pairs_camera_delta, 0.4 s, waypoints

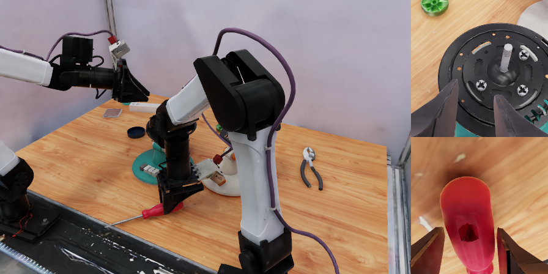R -96 172 795, 2 87 50, 32 47 -82, 35. L -178 -123 894, 93 4 36, 29 50 -82, 25. Camera 585, 1 -85 -52

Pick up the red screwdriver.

R: position x=+2 y=+3 z=+17 rotation rx=+2.3 ry=-0.2 rz=-0.7 grip=+5 | L: position x=+0 y=+0 z=+0 grip=-1
